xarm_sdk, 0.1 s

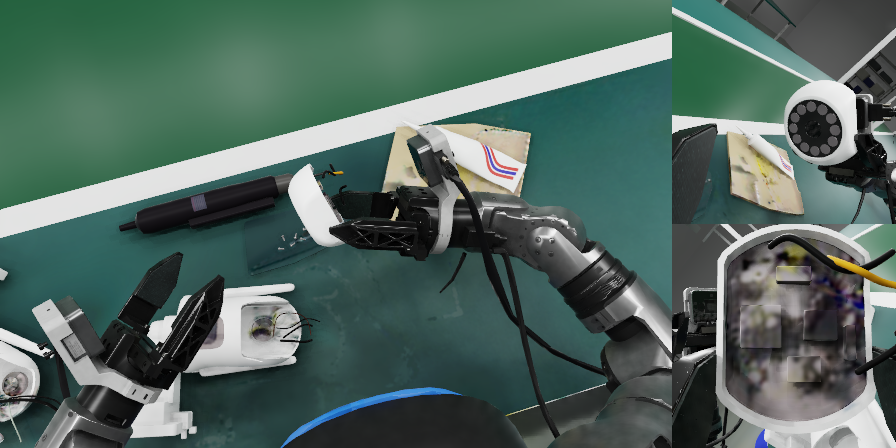R 270 -29 192, 27 95 18, 66 -4 -75, 62. L 243 108 224, 69 -72 7, -56 -47 69, 82. Camera 109 18 691, 29 -9 -95, -28 -96 0
right.set_servo_cartesian([269.6, -29.3, 191.6, -76.2, -39.4, -24.6])
right.set_gripper_position(643)
left.set_servo_cartesian([243.0, 107.9, 224.0, 84.4, -46.4, 47.6])
left.set_gripper_position(850)

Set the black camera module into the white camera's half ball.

right.set_servo_cartesian([263.3, 4.9, 229.6, -58.9, -27.8, -34.7])
right.set_gripper_position(219)
left.set_servo_cartesian([243.9, 72.0, 237.8, 73.3, -39.9, 51.9])
